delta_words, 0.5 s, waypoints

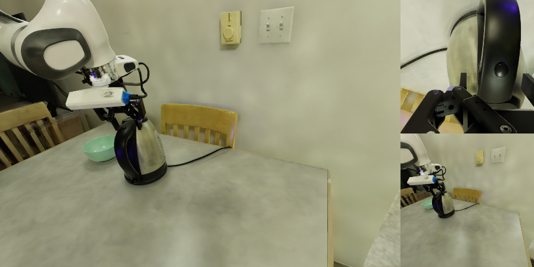R -245 246 561, 2 96 29, -100 0 7, 70. Camera 460, -3 45 89, 100 8 0

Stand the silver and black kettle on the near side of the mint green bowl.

R up 3 near 2 tipaway 0 open 1
